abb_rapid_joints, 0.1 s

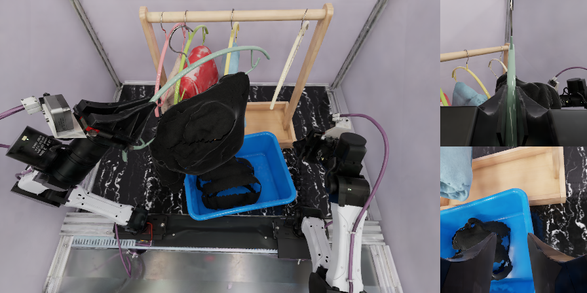R joints -7 36 57 -48 -20 13, 209 -262 303, 88 24 -41, 9 -93 -34, 40. L joints -101 46 86 1 -45 26, 100 136 619, 60 -66 46, -76 -64 7, 11. Camera -194 -18 972, 50 3 -87, 3 -100 -1
T_ROB_R: MoveAbsJ [-7.0,35.6,57.3,-47.8,-20.0,13.0], vmax, fine, tool0;
T_ROB_R: g_MoveTo 39.7;
T_ROB_L: MoveAbsJ [-101.0,46.4,85.6,0.5,-45.4,25.7], vmax, fine, tool0;
T_ROB_L: g_MoveTo 11.1;

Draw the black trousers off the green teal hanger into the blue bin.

T_ROB_R: MoveAbsJ [7.8,31.6,51.5,-31.1,-15.9,10.5], vmax, fine, tool0;
T_ROB_L: MoveAbsJ [-106.3,45.1,96.2,-25.4,-33.6,16.2], vmax, fine, tool0;
T_ROB_L: g_MoveTo 0.0;
